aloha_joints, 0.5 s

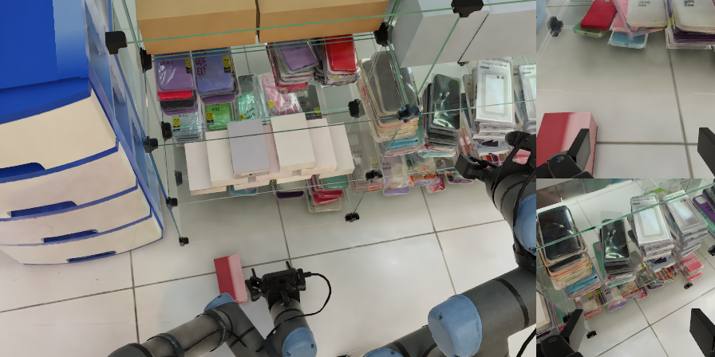R joints -76 -57 -77 -101 65 31, 317 -504 663, 60 -29 -75, -44 -90 0, 88. L joints -151 -106 -125 -12 135 -53, 309 -112 143, 76 7 -64, 6 -100 -3, 87. Camera -3 -5 1527, 38 -10 -92, -16 -99 4
[-2.630, -1.856, -2.190, -0.209, 2.350, -0.930, 1.00, -1.321, -1.000, -1.352, -1.757, 1.130, 0.548, 1.00]

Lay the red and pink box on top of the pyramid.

[-2.764, -2.011, -2.498, 0.234, 2.511, -1.052, 1.00, -1.321, -1.000, -1.352, -1.757, 1.130, 0.548, 1.00]
